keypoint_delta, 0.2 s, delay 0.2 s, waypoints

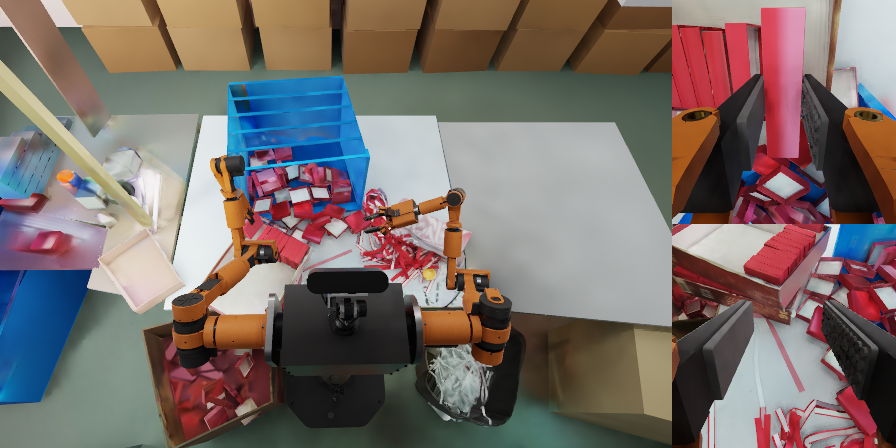R 143 1166 603, -82 57 -1, -1 0 100, 44. L -321 1245 663, 14 99 -7, -84 16 52, 21. Camera 1507, 2 89 46, 100 -2 0

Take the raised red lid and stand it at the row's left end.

R498502499501500494501501503 L514568491504499496496501500
